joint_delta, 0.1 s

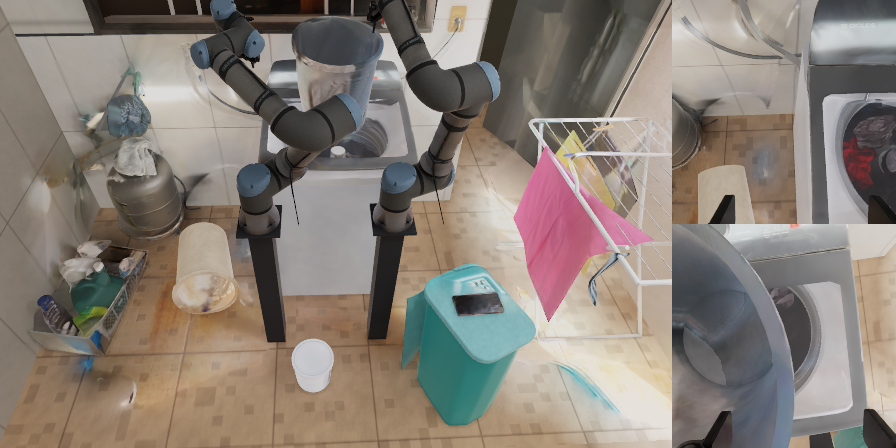R joints -68 -77 -73 -110 91 28, 410 -222 1366, 15 7 -99, -10 -99 -9, 88. L joints -46 -53 -110 -86 70 42, 376 302 1262, 48 -1 -88, -3 -100 -1, 88. Camera -1206 22 2107, 68 -3 -73, -3 -100 1

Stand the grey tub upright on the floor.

R503494507497504506500
